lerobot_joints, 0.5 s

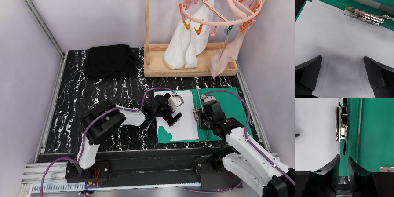R joints 19 51 25 -32 9 14, 197 -258 62, 55 2 -83, 4 -100 0, 18. L joints -54 119 60 29 12 6, 278 -130 31, 33 -81 -49, -93 -38 0, 91. Camera -104 20 899, 48 -1 -88, -4 -100 -1
{"right_j1.pos": 18.8, "right_j2.pos": 51.2, "right_j3.pos": 25.1, "right_j4.pos": -32.0, "right_j5.pos": 8.9, "right_j6.pos": 14.1, "right_grip.pos": 20, "left_j1.pos": -54.3, "left_j2.pos": 119.1, "left_j3.pos": 59.9, "left_j4.pos": 29.0, "left_j5.pos": 11.9, "left_j6.pos": 6.3, "left_grip.pos": 99}

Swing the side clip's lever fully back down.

{"right_j1.pos": 19.7, "right_j2.pos": 52.4, "right_j3.pos": 19.8, "right_j4.pos": -21.8, "right_j5.pos": 11.2, "right_j6.pos": 15.3, "right_grip.pos": 20, "left_j1.pos": -54.2, "left_j2.pos": 121.1, "left_j3.pos": 57.8, "left_j4.pos": 32.6, "left_j5.pos": 11.8, "left_j6.pos": 6.7, "left_grip.pos": 100}
